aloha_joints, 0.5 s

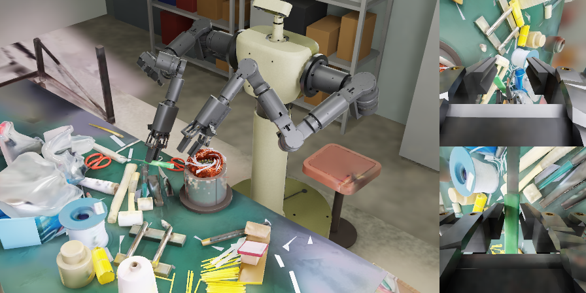R joints -16 96 48 -71 26 106 124, 586 -98 224, 52 2 -86, -84 -18 -51, 21. L joints -152 -107 145 -96 -16 110 -148, 563 61 319, 63 -22 -74, 74 -10 66, 42. Camera 1495 1055 1265, -61 -55 -56, -67 74 0
[-2.651, -1.874, 2.524, -1.672, -0.276, 1.924, -2.578, 0.55, -0.274, 1.670, 0.833, -1.236, 0.456, 1.847, 2.160, 0.28]

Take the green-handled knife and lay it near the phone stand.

[-2.651, -1.874, 2.524, -1.672, -0.276, 1.924, -2.578, 0.56, -0.186, 1.802, 0.742, -1.171, 0.383, 1.768, 2.499, 0.00]
